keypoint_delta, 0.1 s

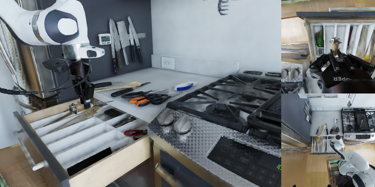R -219 257 650, -1 100 -1, -65 0 76, 25. Camera 321, -2 33 94, 100 7 0

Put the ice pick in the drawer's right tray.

R488533484488499522520499484
